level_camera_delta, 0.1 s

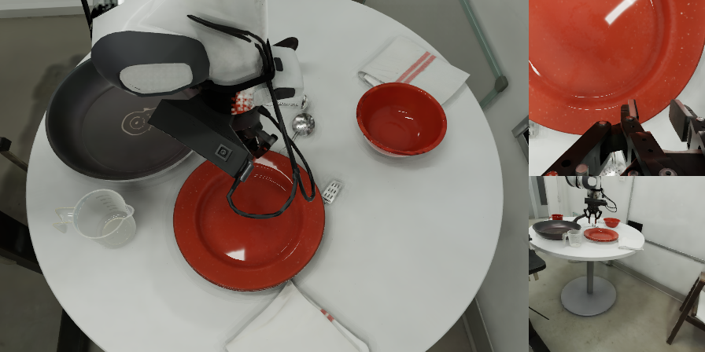R -39 549 331, 0 100 4, -82 -2 58, 36. Camera 640, 0 89 45, 100 -1 0

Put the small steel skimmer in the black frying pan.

R533515515497497501499
